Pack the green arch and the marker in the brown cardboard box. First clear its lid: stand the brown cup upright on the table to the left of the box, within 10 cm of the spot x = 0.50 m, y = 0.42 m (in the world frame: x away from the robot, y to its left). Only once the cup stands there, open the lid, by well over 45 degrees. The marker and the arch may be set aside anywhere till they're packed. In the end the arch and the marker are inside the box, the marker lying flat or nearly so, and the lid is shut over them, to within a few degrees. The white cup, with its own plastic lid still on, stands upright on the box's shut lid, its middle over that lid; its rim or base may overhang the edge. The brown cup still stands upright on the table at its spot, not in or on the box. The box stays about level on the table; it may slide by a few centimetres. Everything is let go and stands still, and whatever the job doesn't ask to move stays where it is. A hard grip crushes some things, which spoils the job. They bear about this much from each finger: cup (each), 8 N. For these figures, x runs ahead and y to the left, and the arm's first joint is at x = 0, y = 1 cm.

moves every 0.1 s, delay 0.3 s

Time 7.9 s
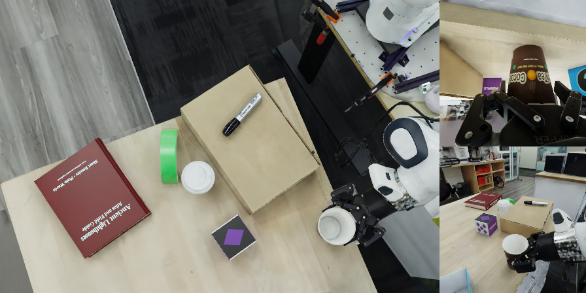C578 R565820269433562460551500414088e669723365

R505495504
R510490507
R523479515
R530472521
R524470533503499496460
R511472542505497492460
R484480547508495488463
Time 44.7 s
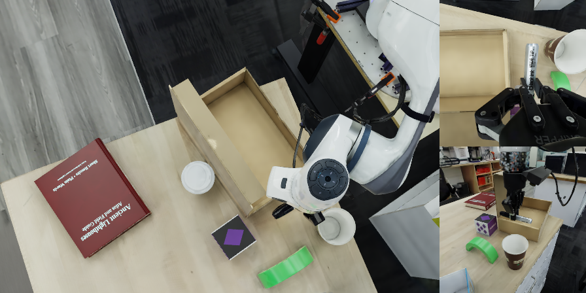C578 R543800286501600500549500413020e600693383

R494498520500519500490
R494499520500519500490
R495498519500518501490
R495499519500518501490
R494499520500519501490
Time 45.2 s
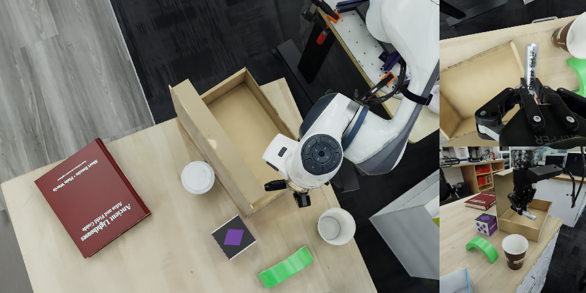C578 R540799296501600500515500401020e603690389

R491502520500519501490
R490504519499518501490
R486513519499518500490
R482521519500519500490
R482534513500514500490
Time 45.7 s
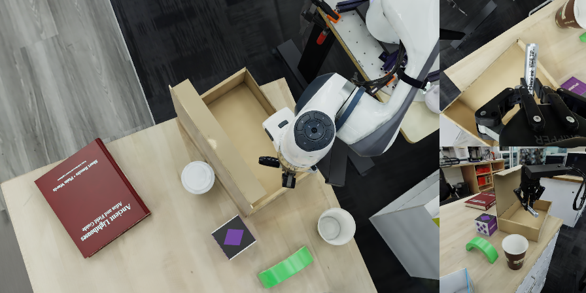C578 R537799307500600500480501402020e604687394

R486542506500509501490
R493545501500505501490
R497542500
R499534499
R499529498
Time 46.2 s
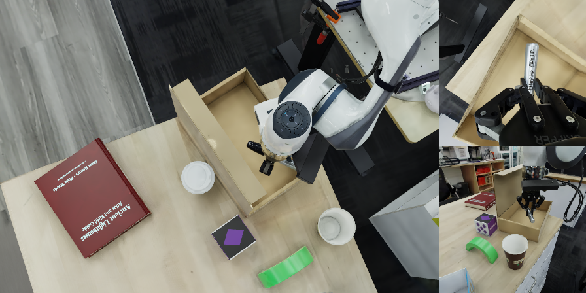C578 R530815315501600500456501410020e600690391

R499519498
R499513499
R499506499499500500522
R499502499499500500522
R499501499500500500521
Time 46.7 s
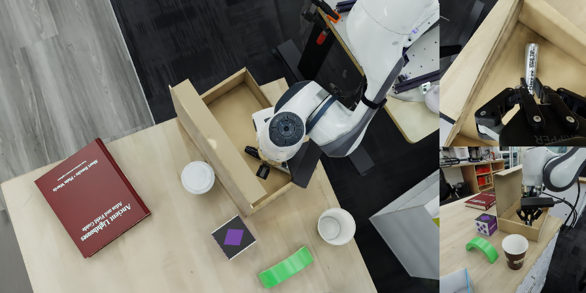C578 R529830315500600501455501411020e595695384

R500501499500500500514
R500501499500500500505
hold
hold
hold
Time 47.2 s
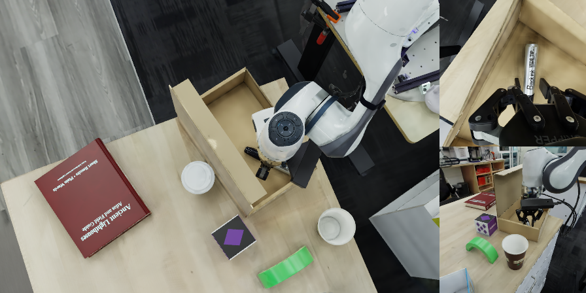C578 R529831315501600500455500411042e594695384

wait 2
R500492500
R500485500
R500467501
R500455502
R505448497501496500500
R510449492501493500500
R519461479501487500530
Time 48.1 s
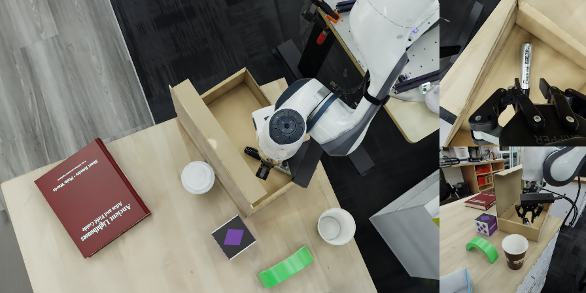C578 R529823314500600499455500411042e597693387

R524470471501481500530
R520485459500479500527
R512492453500479500519
R503500450501480500510
R501502448501480500500
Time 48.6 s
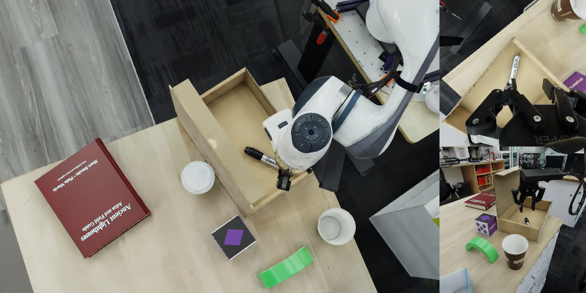C578 R537801303500600500478500403057e603689391

R499503448501480500500
R497505448501481500500
R497505447501481500500
R497505447501481500500
R497504450501482500500
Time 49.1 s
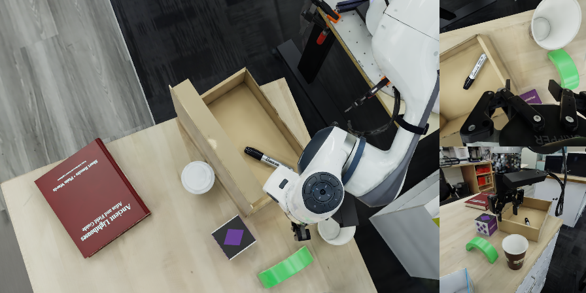C578 R539802276500600499516499401072e597699376

R497504452501483500500
R498502466501488500500
R498500479501493500500
R498497492500497500500
R500497498
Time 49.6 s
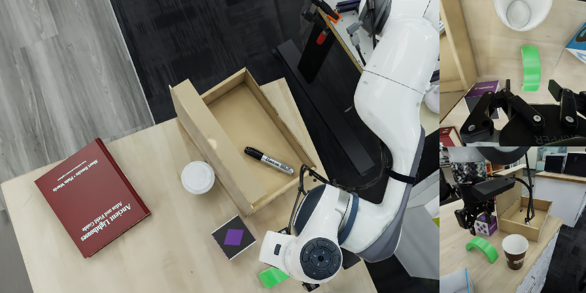C578 R539805250500600500547500412072e589719359

hold
hold
hold
hold
hold
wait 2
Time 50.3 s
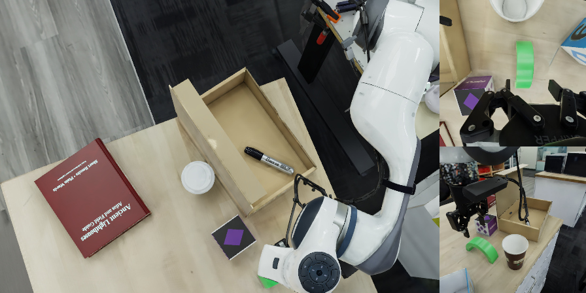C578 R538805246501600500551500414072e588726355

hold
R500506500
R500512500
R500525500
R500532500
R499532500
R499525500
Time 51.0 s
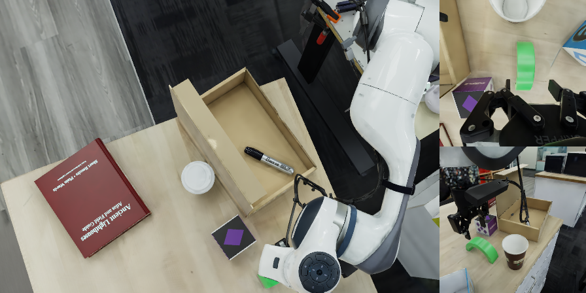C578 R538808246500600500551500414072e588726355

R499514500
R499510500
R499505500500501500460
R499503500500501500460
R499501499500500500460
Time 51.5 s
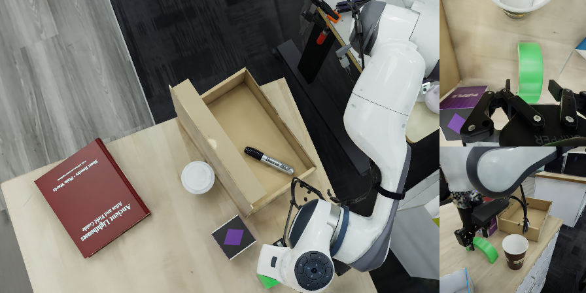C578 R539821246500600500551500414072e587729354

R499501499500500500460
R499501499500500500460
R499501500500500500460
R499496500500500500460
R499490500500500500460
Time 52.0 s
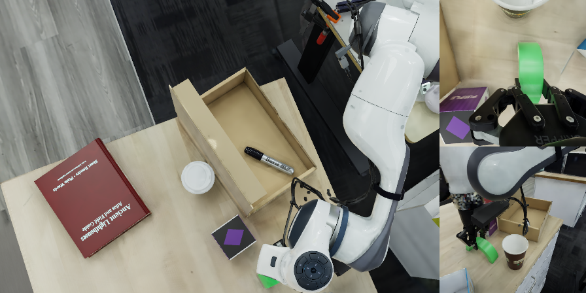C578 R539822246500600500551500414041e587729354

R500477500
R501467501
R501472501
R501483501
R501496500
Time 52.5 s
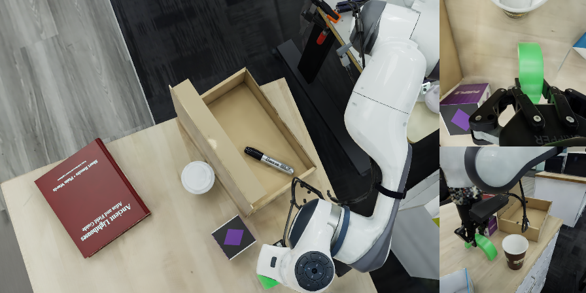C578 R538818246500600500550500414041e587728354

hold
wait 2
R501491501
R500483501
R499466509500503500490
R498455516500506500490
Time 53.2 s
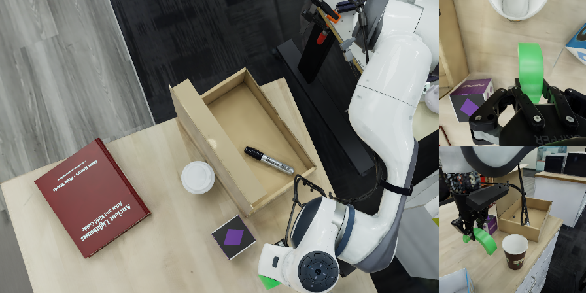C578 R538810246500600500551500414041e588725356

R500456532500510500490
R502466544501514499490
R504484553500517500490
R505492554499518500490
R506500556499519500490
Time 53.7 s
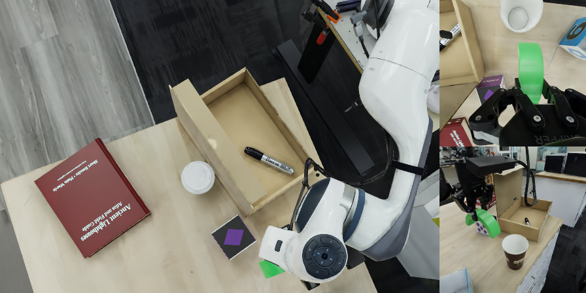C578 R538790255500600500540500408041e591714363

R505502556500519500490
R500503554500519501490
R498504553499519501490
R491506552499518500490
R487507551499518500490
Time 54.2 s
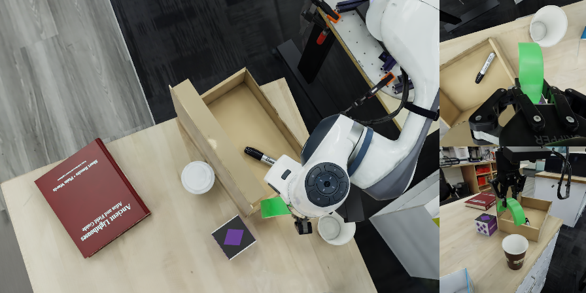C578 R539787284501600501506501400041e600693384

R481508548500519500490
R479509547500519500490
R475510547499519500490
R473511546499518501490
R473512546500518501490
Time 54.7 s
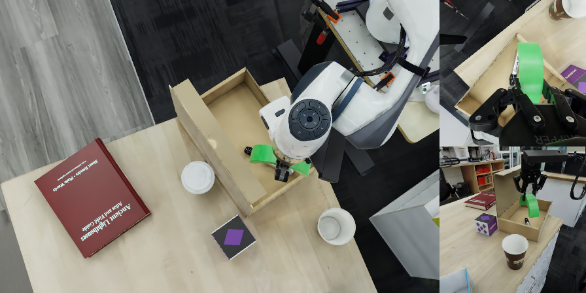C578 R532790311501600501470501404041e606686398

R472513545500518500490
R476522537500515500490
R483531528500511500490
R493541510500506501490
R497543503
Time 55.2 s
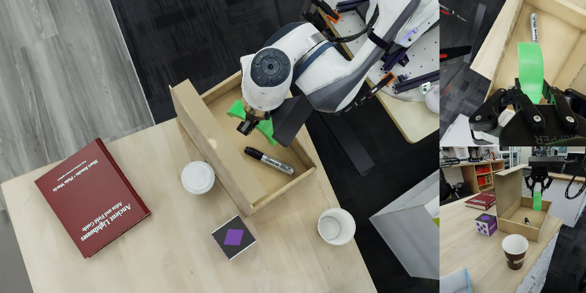C578 R518796336501600500440501420041e605685403

R500536499
R500529499
R500518499
R500514500
R500506500499500500516
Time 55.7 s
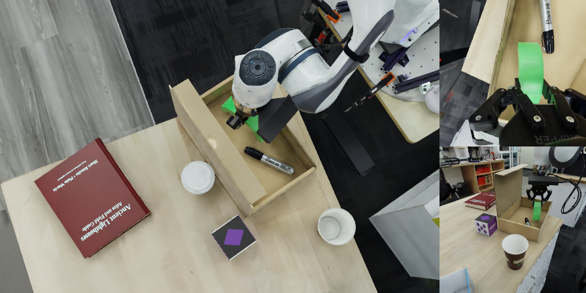C578 R515816341500600501434501425041e598688399

R500502500499500500516
R500500500499500500516
R501500500500500500510
hold
hold
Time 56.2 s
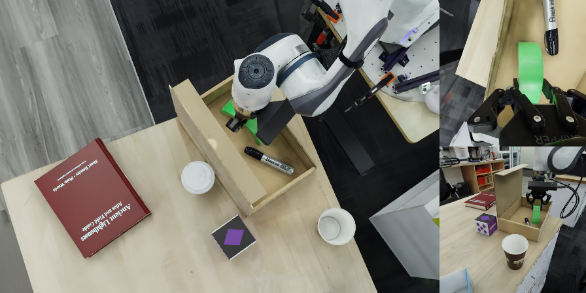C578 R514821341500600500434500425051e596689397

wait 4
R500492500
R500485500
R501466499
R502454498
R505446493500500500531
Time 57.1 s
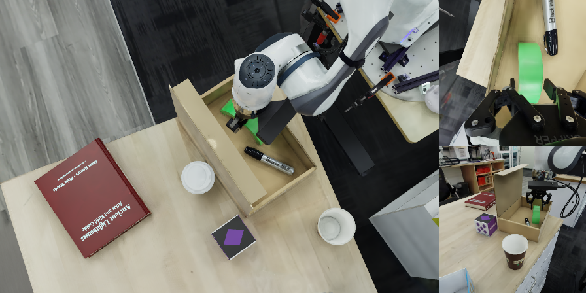C578 R515819341500600500434500425057e598688398

R508447489500500500531
R509450486500500500528
R508449487500500500519
R506448487500501500511
R505448485
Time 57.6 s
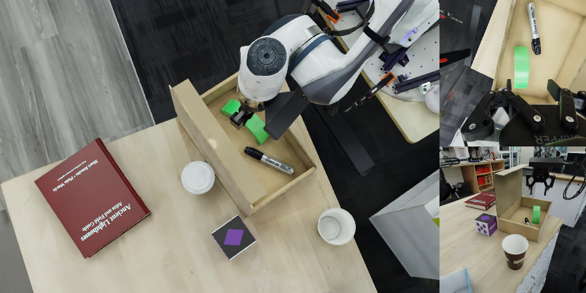C578 R517794337499600499434499425073e606684406

R498451480500500501500
R491453477499501501500
R476466472498502502500
R465476467498502502500
R459489466498502503500
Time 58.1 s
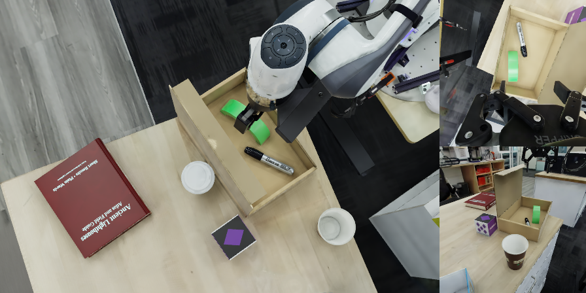C578 R518766329497600498433497426088e610683408

R459492469498502503500
R470494479498501502500
R481496486499501501500
R494498493
R499499497
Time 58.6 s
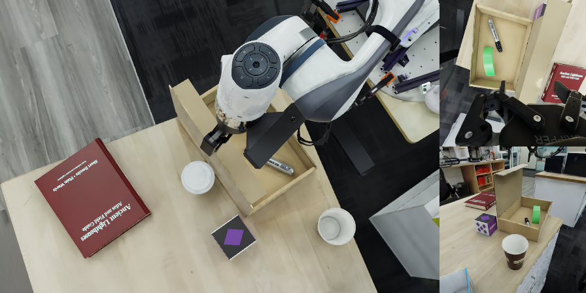C578 R500757314491599495431490429088e599688397

hold
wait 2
R500508499
R500515499
R501527500
R503534502
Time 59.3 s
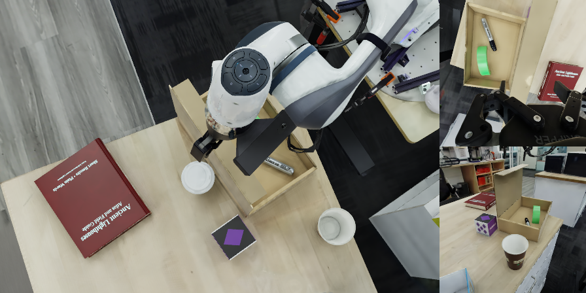C578 R497756312490599494430489429088e596690394

R503524502498500501500
R512514507496500504500
R523510514495500506500
R525515516496500506500
R521518515496500506500
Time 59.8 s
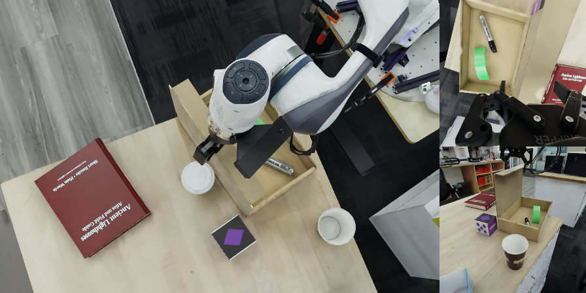C578 R497769312490599494430489429088e596690394

R520518514496500506500
R521516514496500506500
R521518513496500507500
R519522513496500507500
R517522512496500506500
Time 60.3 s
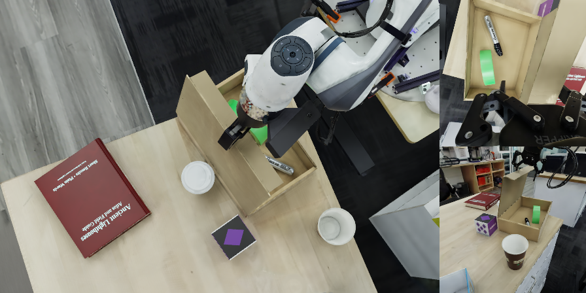C578 R508775320480597486432476431088e608684406

R516522511496500506500
R513524510496500507500
R513526509497500506500
R511527507497500505500
R508527506497500505500
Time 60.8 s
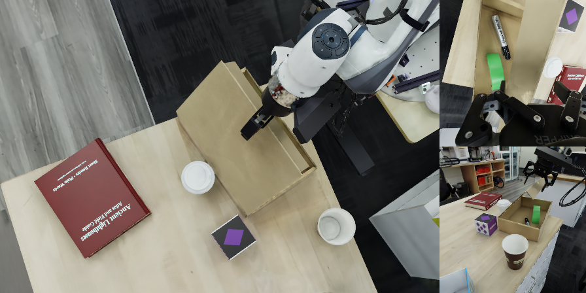C578 R518785326470593480435465433088e617682414

R507525505497500504500
R506527504497500504500
R504526503498500504500
R503520501498500503500
R508508505
